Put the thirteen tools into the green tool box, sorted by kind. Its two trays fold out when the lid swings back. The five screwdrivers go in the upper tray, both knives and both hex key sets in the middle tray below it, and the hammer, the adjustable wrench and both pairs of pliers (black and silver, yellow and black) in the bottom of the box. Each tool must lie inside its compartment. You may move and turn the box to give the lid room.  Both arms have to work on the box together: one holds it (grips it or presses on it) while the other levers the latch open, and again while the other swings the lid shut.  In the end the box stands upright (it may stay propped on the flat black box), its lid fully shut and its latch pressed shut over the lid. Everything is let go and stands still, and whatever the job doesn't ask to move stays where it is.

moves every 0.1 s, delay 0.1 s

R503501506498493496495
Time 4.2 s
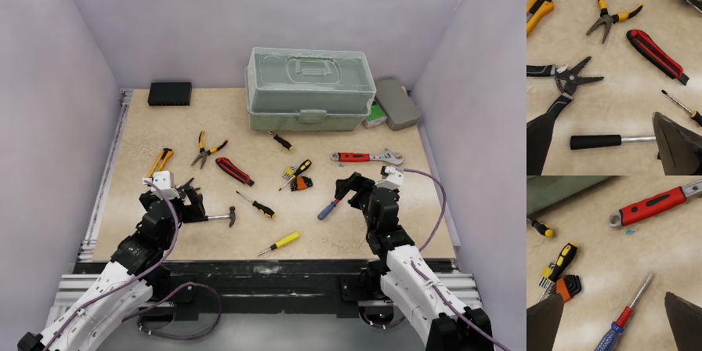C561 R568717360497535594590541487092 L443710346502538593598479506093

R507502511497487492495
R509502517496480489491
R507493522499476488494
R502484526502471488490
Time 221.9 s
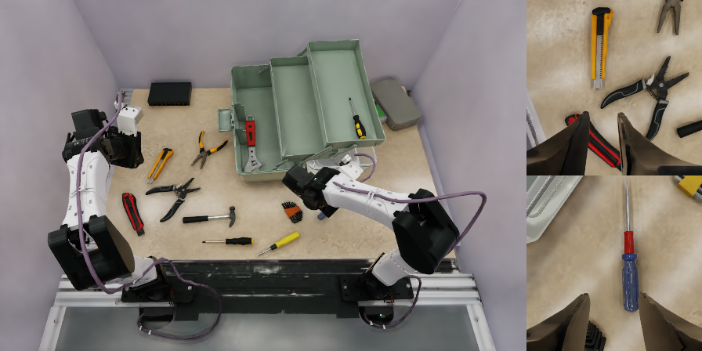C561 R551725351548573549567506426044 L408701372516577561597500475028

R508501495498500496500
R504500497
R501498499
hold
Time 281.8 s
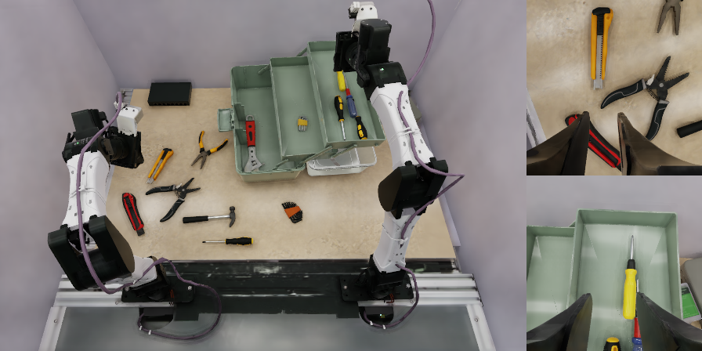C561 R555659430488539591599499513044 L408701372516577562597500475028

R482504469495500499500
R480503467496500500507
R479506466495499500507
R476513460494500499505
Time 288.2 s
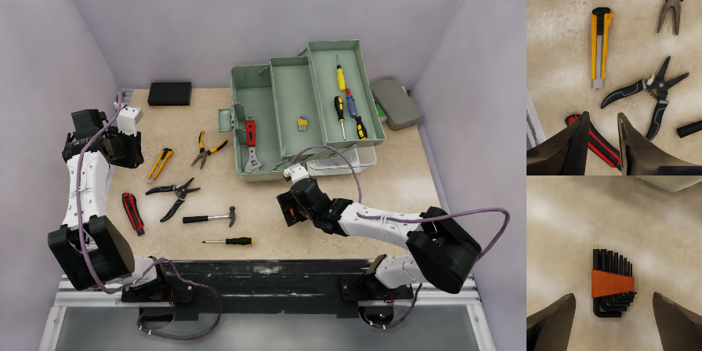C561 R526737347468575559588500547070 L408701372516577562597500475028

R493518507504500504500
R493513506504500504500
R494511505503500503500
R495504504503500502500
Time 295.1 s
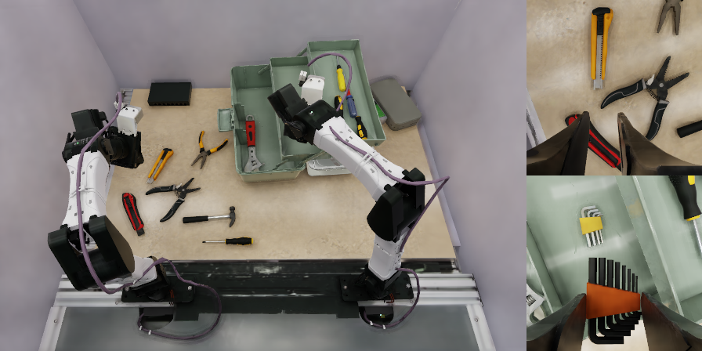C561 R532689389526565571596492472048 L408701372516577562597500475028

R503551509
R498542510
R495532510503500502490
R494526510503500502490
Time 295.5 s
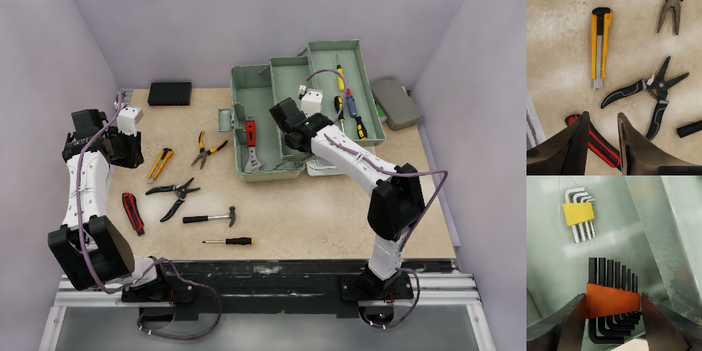C561 R534702390528566569595489471048 L408701372516577562597500475028

R495520508502500502515
R497517505501500500515
R498514504500500500515
R500514502
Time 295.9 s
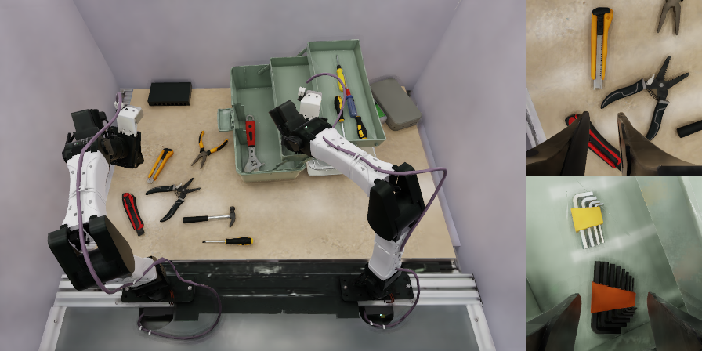C561 R533703392527564572595493471062 L408701372516577562597500475028

R501497498498499498500
R502478495497499498500
R502460492497499498500
R501446491497499499500
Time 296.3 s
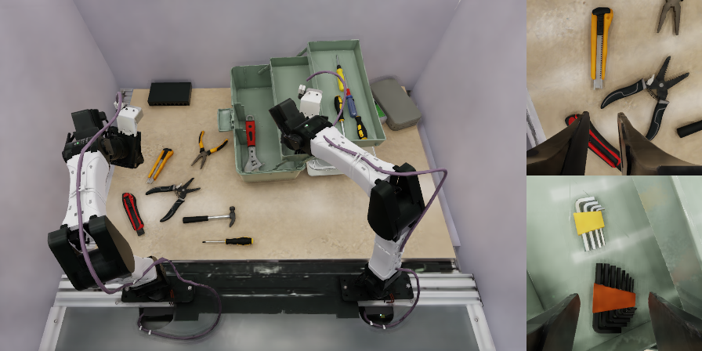C561 R532696393526564573595494471062 L408701372516577562597500475028

R489464483495492497500
R476486475491484496500
R476508475490484494500
R467513473489479496500
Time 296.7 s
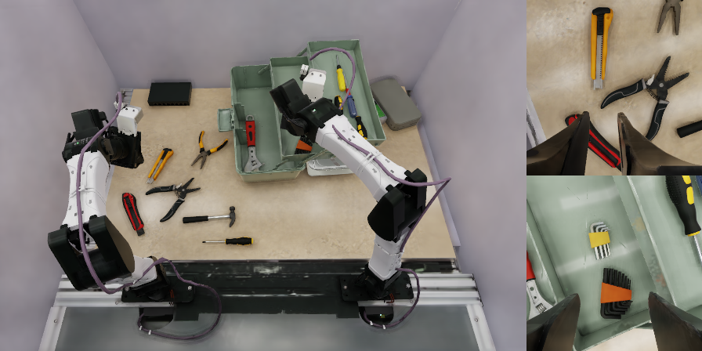C561 R529684390522563574597493477062 L408701372516577562597500475028

R462510475490476498500
R456510472490473499500
R454508470491471500500
R453508468491469501500
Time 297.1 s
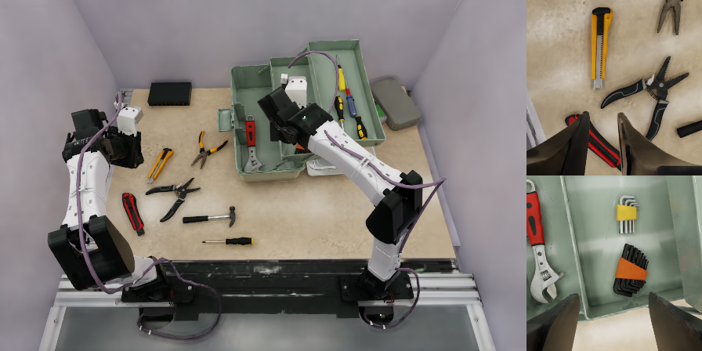C561 R519686384509568573599489498062 L408701372516577562597500475028

R454509467492468502500
R457512467492468502496
R458516467492468502500
R459518466493468502500
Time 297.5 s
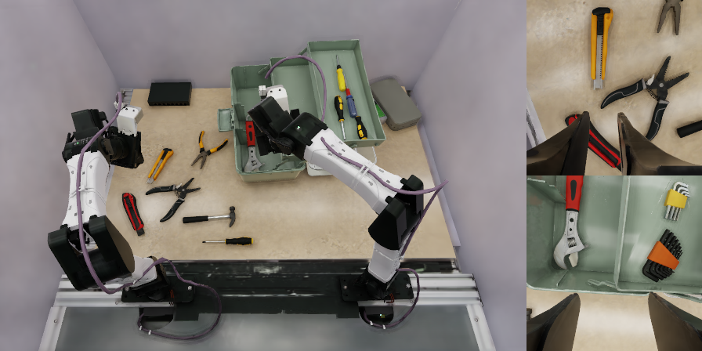C561 R509687375491572569596489525059 L408701372516577562597500475028

R459520465493468502500
R461521463493468503500
R463521463493467503500
R465523461494467504500
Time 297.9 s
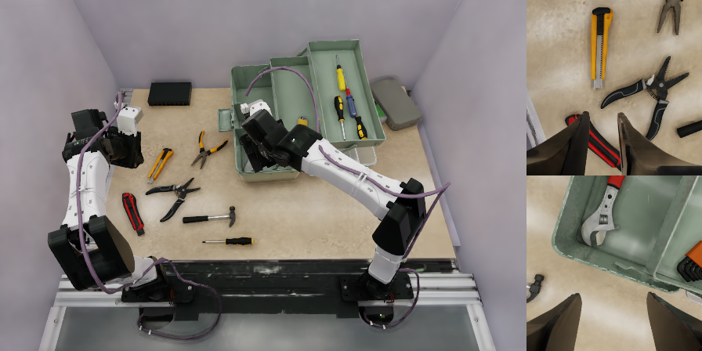C561 R501692366475576559586490550059 L408701372516577562597500475028

R467524459494467504500
R468526457494467504495
R468526456495467505495
R471528455495467505500
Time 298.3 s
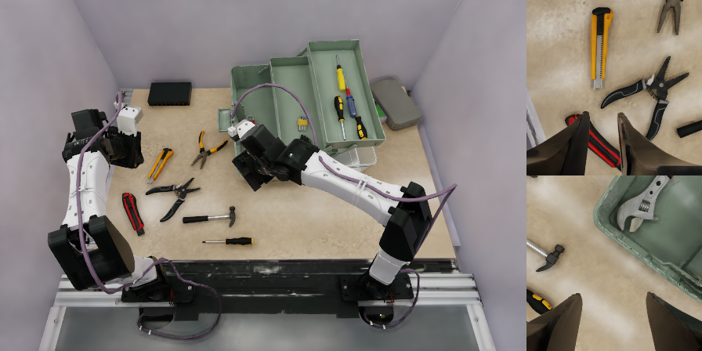C561 R495699356461579547570493571055 L408701372516577562597500475028

R473530454495467505500
R477522464496474505500
R477522465496475505500
R478523463497475505500
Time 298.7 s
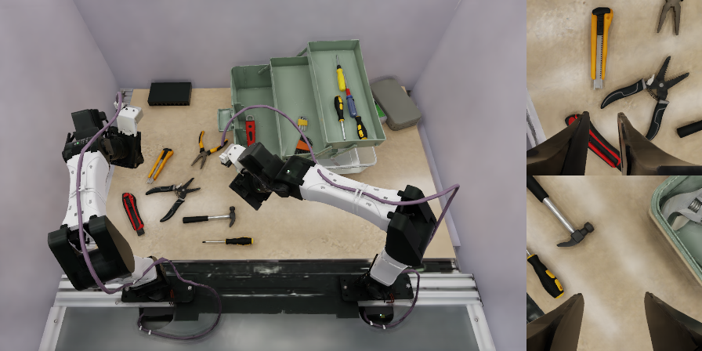C561 R492707346452581534552495585055 L408701372516577562597500475028

R481523465497477505500
R481527460496476504500
R480526461496477504500
R480526461496477504500
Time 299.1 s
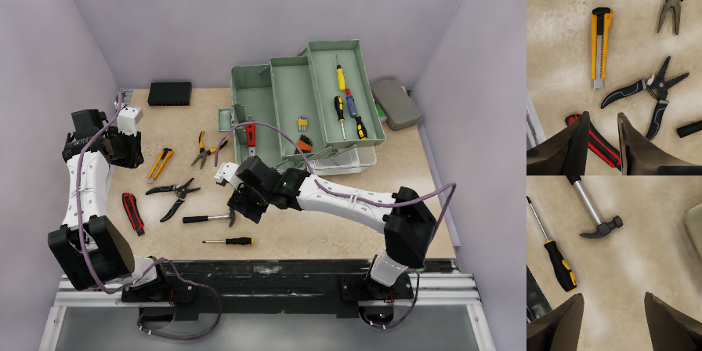C561 R489714338447581524536496593055 L408701372516577562597500475028

R480526462496479504500
R482525466496482503500
R484524471496485503500
R486524474496487502500
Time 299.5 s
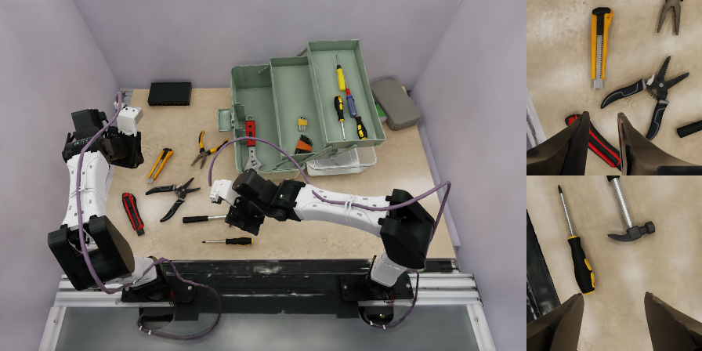C561 R485717331443580516522496597055 L408701372516577562597500475028

R488524477495488501500
R490525478495489500500
R491525479495490499500
R493525478495490499500
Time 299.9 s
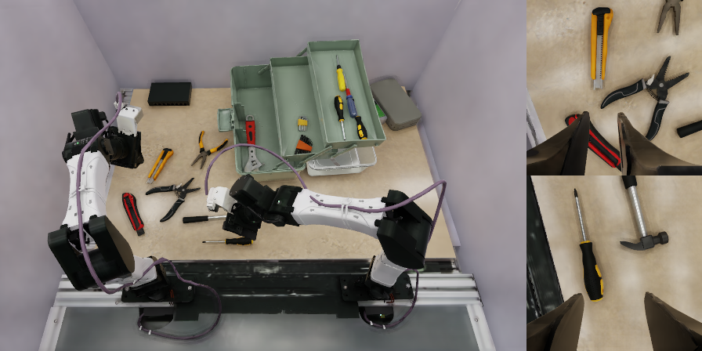C561 R483719328441579514517496598055 L408701372516577562597500475028

R493525478494490499500
R494525479494491499500
R495523481494492499500
R496521482494493499500
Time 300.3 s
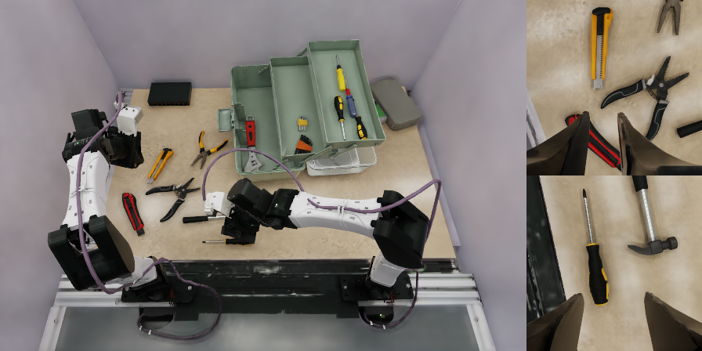C561 R482721326441580512513495599055 L408701372516577562597500475028

R497519483494493499500
R498519485494494499500
R498519485494494499500
R498519485494494499500
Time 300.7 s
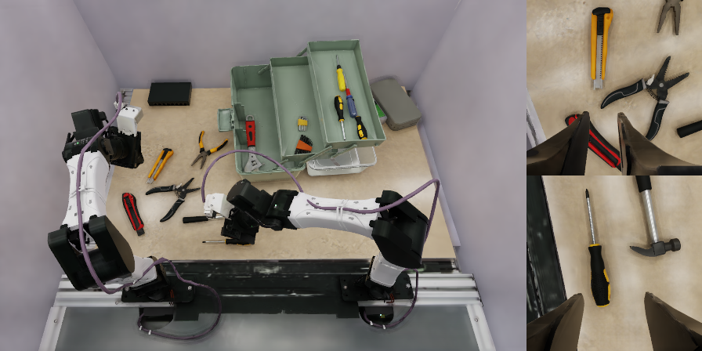C561 R481722326440579511512496599055 L408701372516577562597500475028

R499518486495495498500
R499511489496496499500
R498502494
R498498499
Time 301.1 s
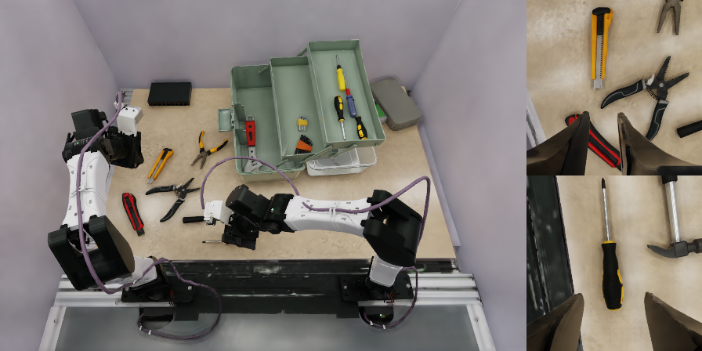C561 R481727322442581504508501600055 L408701372516577562597500475028

R499497501
R500498502
R501498502
R500498502
R500498501
hold
R500498501
R500499501
R500498501
R500499501
R501512501501495500500
R502525500501490500500
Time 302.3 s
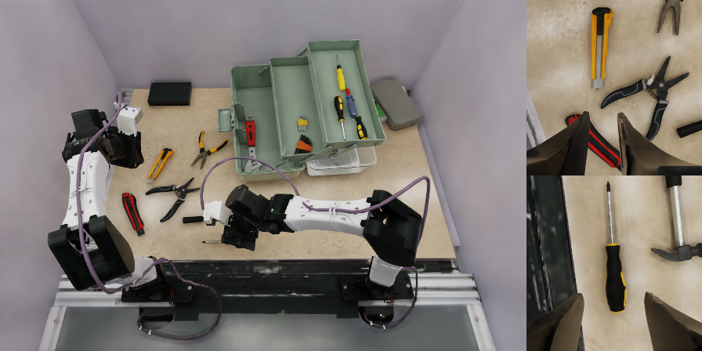C561 R481726322441581503507501600055 L408701372516577562597500475028

R502534499501490500500
R502542498499492499500
R501539500499496500500
R498533502
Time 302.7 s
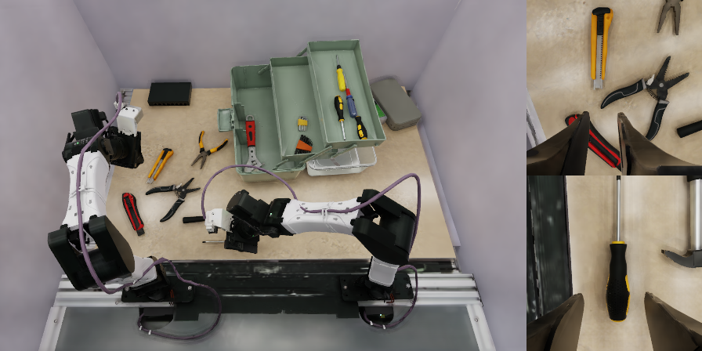C561 R482736320443582499498500600055 L408701372516577562597500475028

R497525503
R497520503
R498514502
R499509502
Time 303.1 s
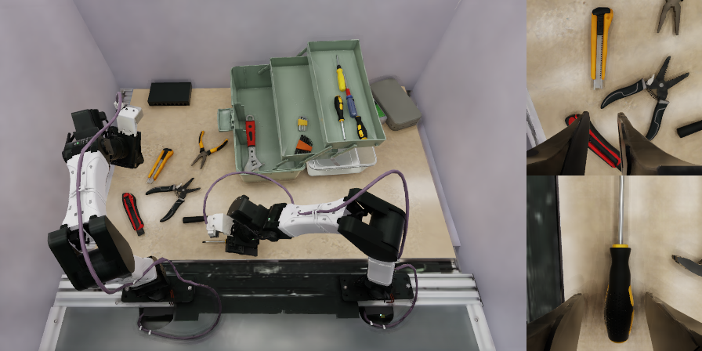C561 R481742321441581499498499600055 L408701372516577562597500475028

R501507501
R502507501
R503508500498500500460
R504508500498500499460
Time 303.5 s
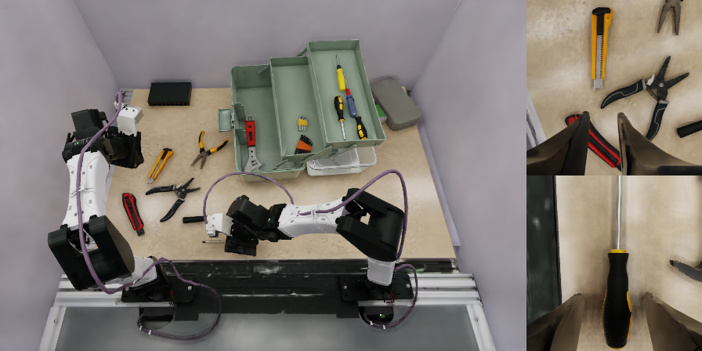C561 R480741321440580500498499600045 L408701372516577562597500475028

R504508500498500499460
R503507500499500499475
R504507500499500498474
R504507499499500498474
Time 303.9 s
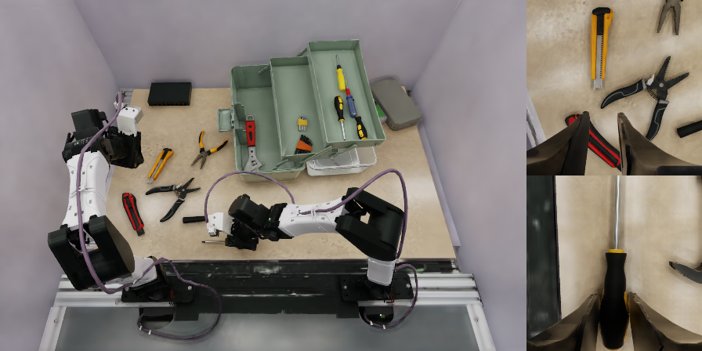C561 R480742321439579499498500600026 L408701372516577562597500475028

R506487499
R507468500500501497490
R515449508500507496490
R522431517501512497490
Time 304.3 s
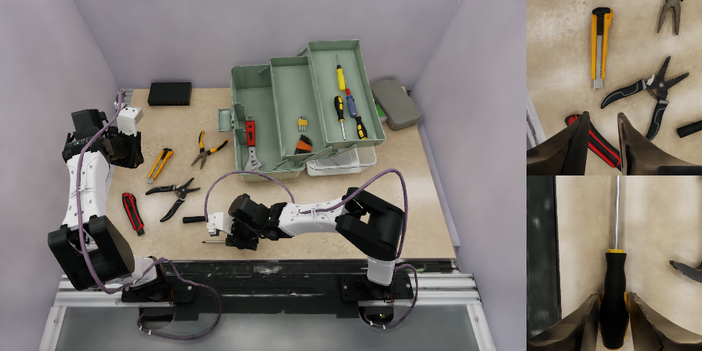C561 R482741321443582497497502600026 L408701372516577562597500475028

R515434519503512500490
R516428526504515502490
R521431526504518500490
R530429530503521499490
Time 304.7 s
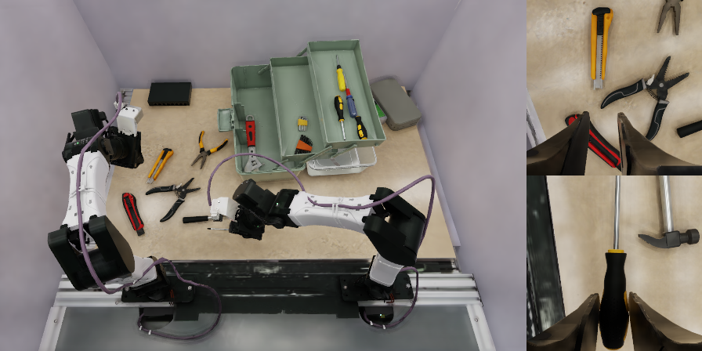C561 R487726327444583505508500600026 L408701372516577562597500475028

R535422535504524500490
R527435525504518501490
R529438524504519501490
R533441524503519500490
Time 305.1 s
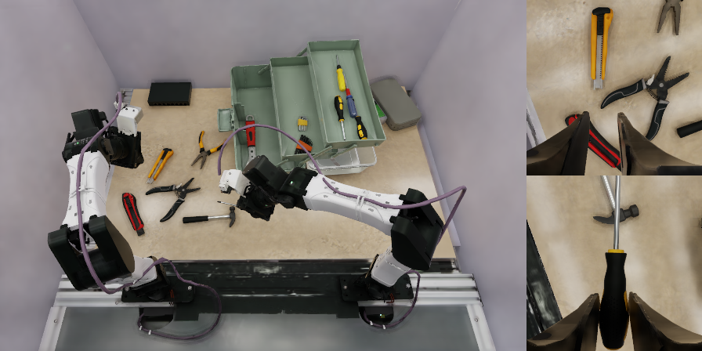C561 R494710337446583517526497596026 L408701372516577562597500475028

R541436531504523500490
R532442526505519502490
R535439525506519502490
R538442524505519502490
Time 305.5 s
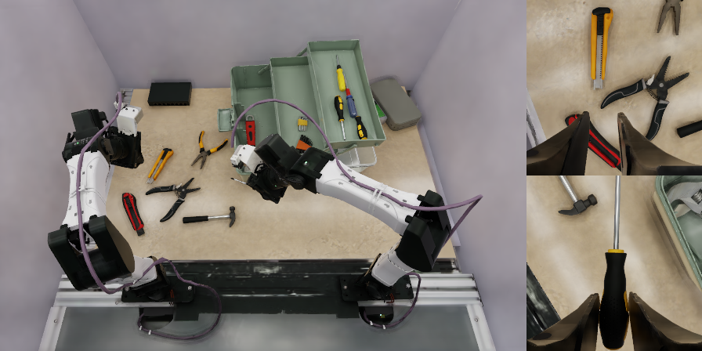C561 R503699347452583527543496590026 L408701372516577562597500475028

R546438532505523502490
R548442534506523503490
R545448529506521502490
R541455523505519502490
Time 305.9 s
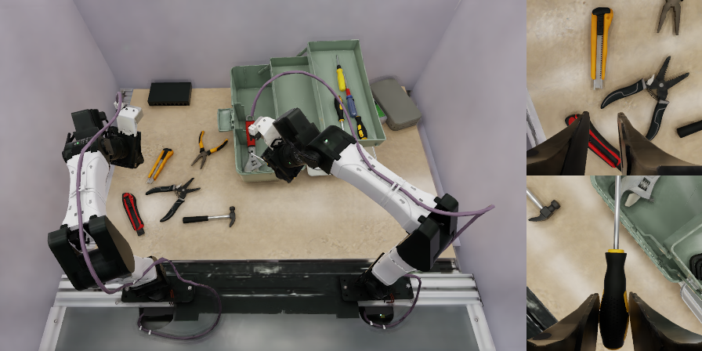C561 R514688359457582538560494580026 L408701372516577562597500475028

R529463512504513502490
R529466515505513503490
R530470517504514503490
R536468523505516503490
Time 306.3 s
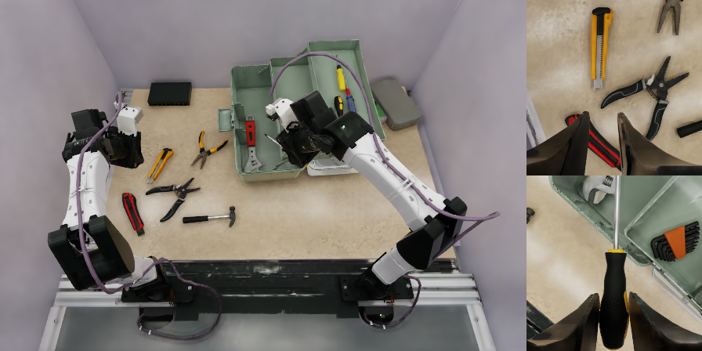C561 R523682364462582544569494572026 L408701372516577562597500475028

R527469518505513503490
R526473519505512503490
R527478519504512503490
R534478526504515504490
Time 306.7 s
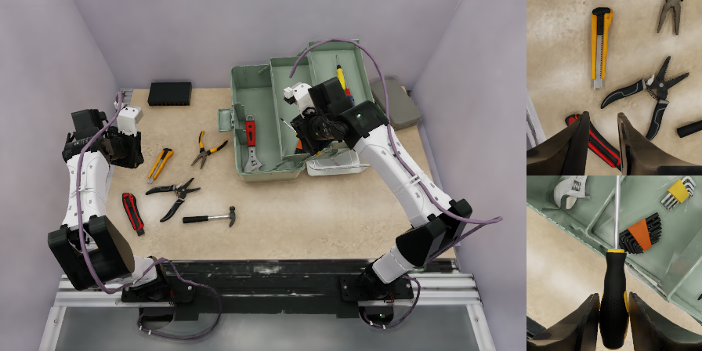C561 R531678372467580550577493563026 L408701372516577562597500475028

R527478520504512504490
R524478519504511505490
R523480519504510505490
R528481523504512506490
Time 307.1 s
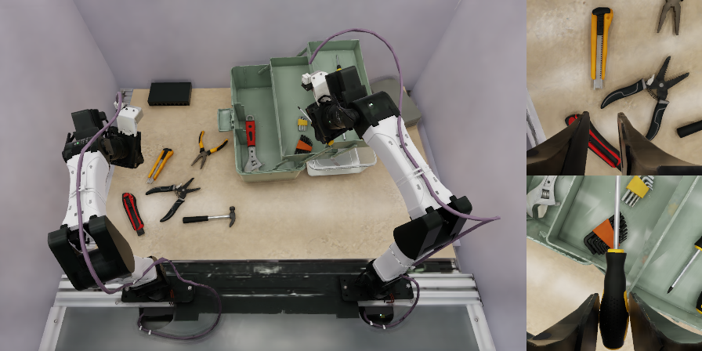C561 R540677380472579554585494553026 L408701372516577562597500475028

R524482520505511505490
R519482517505509505490
R512481514506506505490
R511480516507506506490
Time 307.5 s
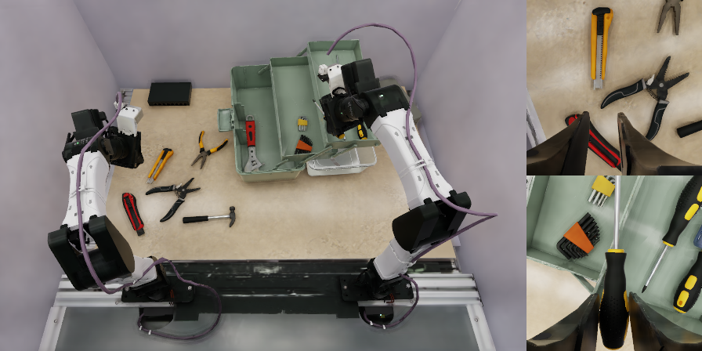C561 R549678385476580555589496545026 L408701372516577562597500475028

R511480516507506505490
R508479514507505505490
R505478512507504504490
R504478511507504504490
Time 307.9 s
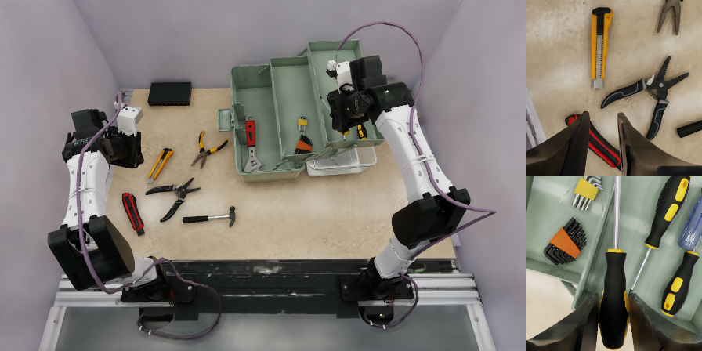C561 R553679389477580556591497541026 L408701372516577562597500475028

R504477511508504504490
R505478511508504504490
R505478511508504504490
R503478509507504504490
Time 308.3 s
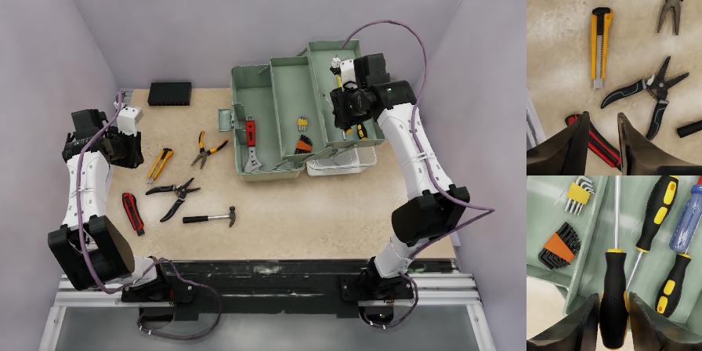C561 R555679391478579557592498538026 L408701372516577562597500475028

R500478507507503503490
R498478505507502503490
R498477504507502503490
R498477504507502503490
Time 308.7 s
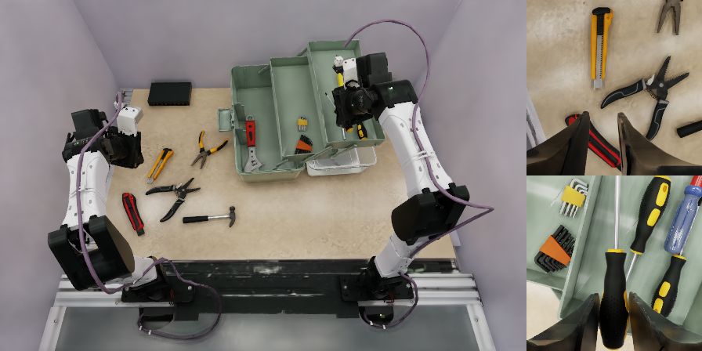C561 R556679391478579557593499537026 L408701372516577562597500475028

R498477504507502503490
R498479503507501502490
R499485502505501502490
R499490499503501501490
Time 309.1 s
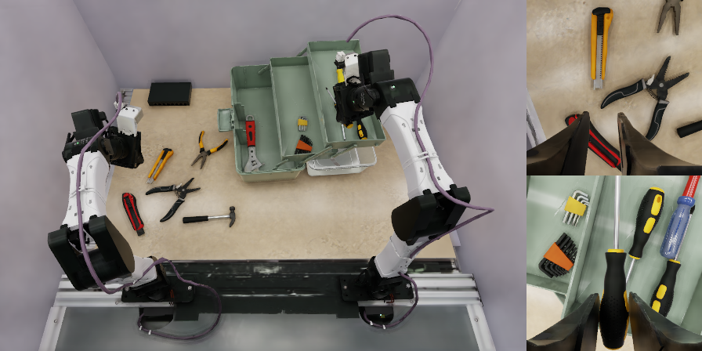C561 R555676393477576561593499536026 L408701372516577562597500475028

R500492498
R500493498
R500494497
R500495498
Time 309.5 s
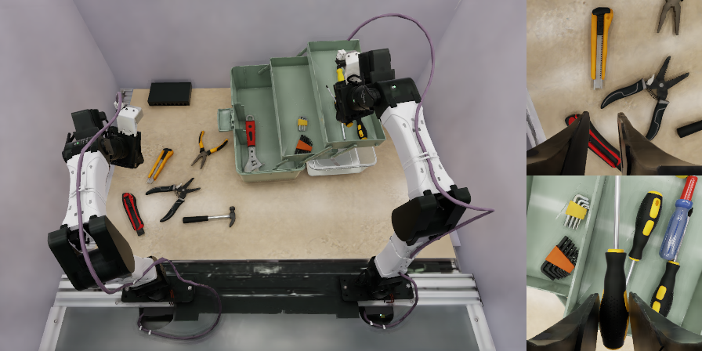C561 R555675393477576561594499535026 L408701372516577562597500475028

R500497499
hold
hold
R500502500
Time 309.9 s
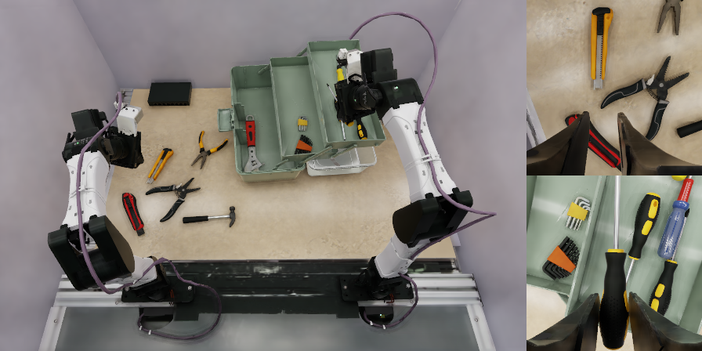C561 R555673392477575562594499535026 L408701372516577562597500475028

R500502500
R500502500
R500502500
R500502500
R500502500
R500502500
R500502500
R500517503
R500531505
R500534505
R500538506
R499534509
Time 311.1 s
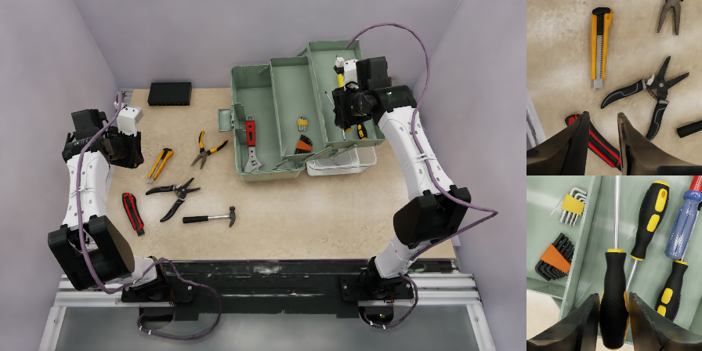C561 R555683393478577560594500535026 L408701372516577562597500475028

R499530509503500500490
R500524506
R500509506504500500515
R500502504504499500515
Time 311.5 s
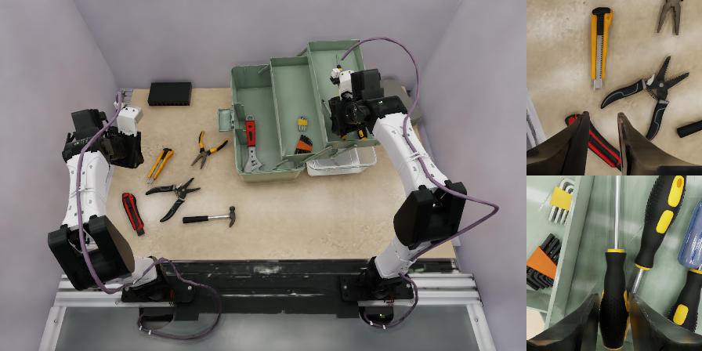C561 R555691395478576560594500535026 L408701372516577562597500475028

R500500501502499500514
R500501498
R501483494
R502464492
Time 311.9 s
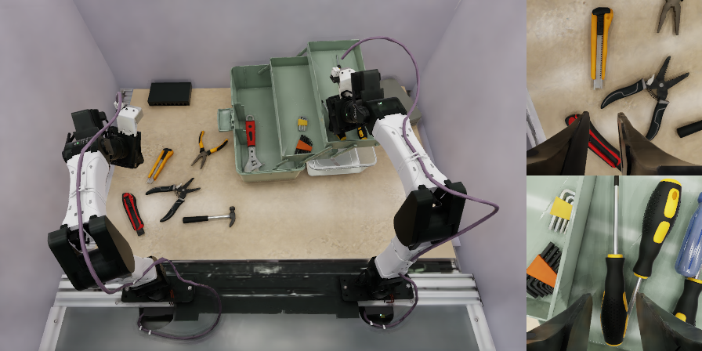C561 R554690396477575562594499535039 L408701372516577562597500475028

R499447489499497499500
R497442487499495499500
R488468479494488497500
R479496475489481495500
